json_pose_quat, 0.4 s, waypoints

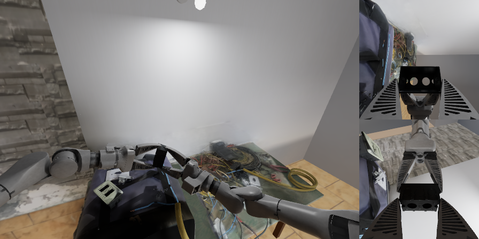R 441 92 517, 52 84 16, 16 -28 95, 95. L 437 134 531, 51 -79 -34, 17 -29 94, 104. Base. Camera -110 24 969, 91 0 -41, 0 -100 1
{"right": {"position": [0.441, 0.092, 0.517], "rotation": [0.101, 0.267, 0.591, 0.754], "gripper": 0.095}, "left": {"position": [0.437, 0.134, 0.531], "rotation": [0.550, 0.787, 0.225, 0.167], "gripper": 0.104}, "base": [0.000, 0.000, 0.000]}

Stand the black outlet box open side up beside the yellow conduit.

{"right": {"position": [0.441, 0.091, 0.518], "gripper": 0.120}, "left": {"position": [0.438, 0.134, 0.532], "gripper": 0.098}, "base": [0.000, 0.000, -0.001]}
